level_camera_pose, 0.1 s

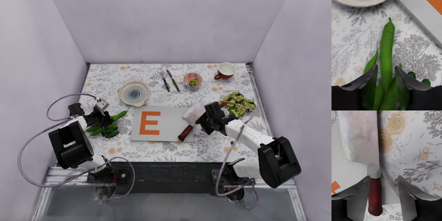R 172 878 453, -12 84 53, 67 46 -58, 44. L -322 881 503, 58 52 63, 74 -2 -67, 29. Camera 934, -1 85 53, 100 2 0
R543719363488584553567546442044 L420720376558552563574498433029

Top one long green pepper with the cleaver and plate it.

R544718368470566569557570457044
